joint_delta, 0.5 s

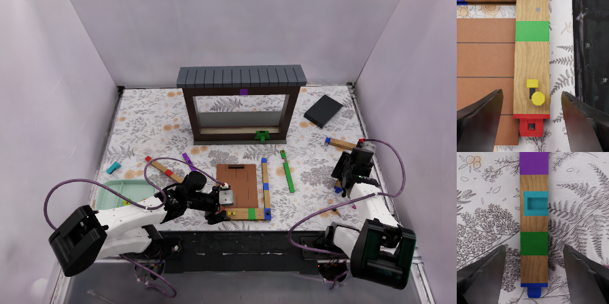R joints -15 61 25 -10 10 10, 255 -398 55, 62 -35 -70, -49 -87 -1, 56. L joints -50 63 20 6 34 23, 116 41 65, 0 -86 -50, -100 -1 0, 58. Camera -179 23 949, 51 2 -86, 0 -100 -2

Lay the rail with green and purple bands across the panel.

R494570473594494498501 L500500500500500500499
